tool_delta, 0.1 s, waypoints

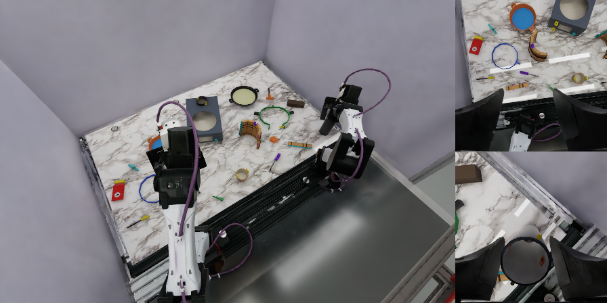R 495 836 719, 17 71 68, 97 0 -25, 77. L -147 613 342, -33 65 68, 90 0 44, 84. Camera 940, 0 85 53, 100 0 0

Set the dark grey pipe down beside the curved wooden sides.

R500500499500501500460 L501499500500501500500
